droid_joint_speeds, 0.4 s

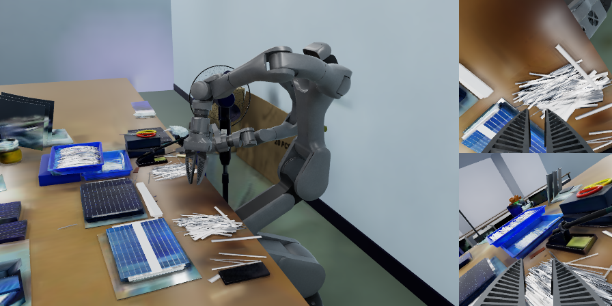R joints -118 -19 -12 -129 38 11 -50, 231 -350 103, 86 -45 -25, -51 -72 -47, 41. L joints -31 25 124 -102 -14 30 -70, 294 129 155, 19 22 -96, -77 64 -1, 22. Base. Camera 690 1599 820, -32 -88 -34, -94 34 0

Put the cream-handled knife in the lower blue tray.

[-0.35, -0.16, 0.62, -0.47, 0.43, -0.82, -0.03, 0.65, 0.06, -0.13, 0.06, 0.08, -0.38, 0.35, 0.14, 0.81, 0.000, 0.000, 0.000]
